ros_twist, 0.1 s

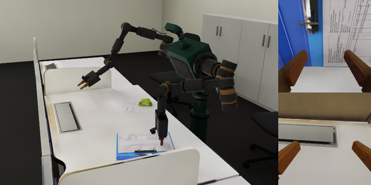R 706 -352 131, 86 6 -50, 8 -100 1, 72. L 429 483 66, -1 1 -100, -27 -96 0, 49. Camera 988 1673 812, -32 -88 -34, -94 35 0

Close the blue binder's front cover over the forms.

right_twist: {linear: {x: 0.000, y: 0.000, z: 0.000}, angular: {x: 0.00, y: 0.00, z: 0.00}}
right_gripper: {position: 0.072}
left_twist: {linear: {x: -0.001, y: -0.006, z: 0.000}, angular: {x: 0.00, y: 0.00, z: 0.00}}
left_gripper: {position: 0.048}
